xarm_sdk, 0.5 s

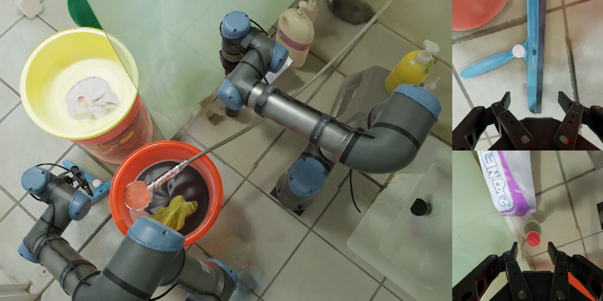R 389 -399 251, 1 0 -100, -92 38 -1, 59. L 582 240 69, 0 0 -100, -97 25 0, 88. Camera 9 110 1427, 19 -24 -95, -78 -63 0
right.set_servo_cartesian([388.8, -398.5, 250.5, -179.7, 0.2, -112.5])
right.set_gripper_position(574)
left.set_servo_cartesian([582.2, 240.2, 68.6, 179.9, -0.3, -104.5])
left.set_gripper_position(850)

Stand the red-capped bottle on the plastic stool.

right.set_servo_cartesian([384.5, -401.6, 213.4, -179.8, 0.2, -112.4])
right.set_gripper_position(571)
left.set_servo_cartesian([582.2, 240.2, 68.4, 179.9, -0.3, -104.6])
